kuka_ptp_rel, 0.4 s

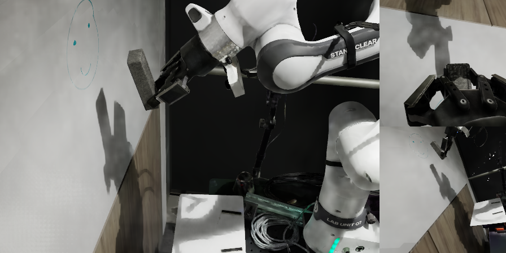R joints 3 -46 1 -155 0 154 -3, 469 31 513, 72 5 -69, -11 99 -4, 50. Camera 311 770 976, 9 -80 -59, -99 -11 0

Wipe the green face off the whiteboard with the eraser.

PTP_REL {A1 -4.93, A2 2.62, A3 4.89, A4 3.00, A5 -0.34, A6 17.67, A7 5.34}
GRIP(10.0)
